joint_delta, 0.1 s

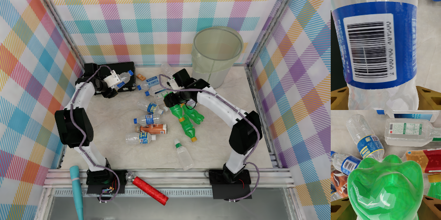R joints 36 101 90 -49 -8 7, 348 -26 183, 32 41 -86, 54 -82 -19, 57. L joints 6 103 83 -38 17 62, 461 310 148, 53 -24 -81, -77 -54 -34, 57. Camera -159 -1 970, 50 1 -87, 0 -100 -2

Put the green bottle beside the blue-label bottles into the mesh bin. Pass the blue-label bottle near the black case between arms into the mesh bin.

R474448535492504499476 L485468509480537442477
